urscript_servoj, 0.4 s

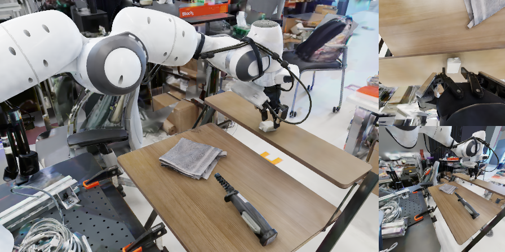R joints 9 76 -16 -37 17 126 0, 864 37 160, 24 0 -97, 0 100 0, 54. Camera 160 -554 686, 46 72 -53, 84 -54 0
servoj([0.1524, 1.3278, -0.2867, -0.6468, 0.2918, 2.1971, -0.0045])
rq_move(103)

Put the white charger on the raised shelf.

servoj([0.2402, 0.9762, -0.3061, -1.1280, 0.2939, 2.3122, -0.0537])
rq_move(102)
